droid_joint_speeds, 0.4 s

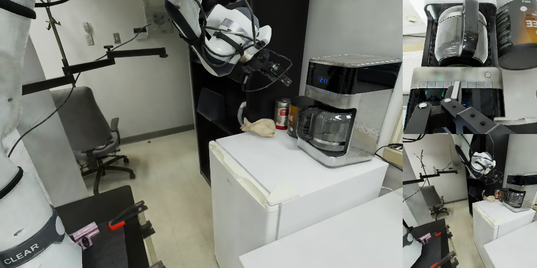R joints -1 30 22 -97 -78 150 88, 775 209 299, 73 -14 -67, 19 98 0, 84. Camera 213 -390 475, 33 84 -42, 92 -39 -7

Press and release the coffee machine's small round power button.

[0.01, 0.00, -0.01, 0.00, 0.00, 0.00, 0.00, 0.01]
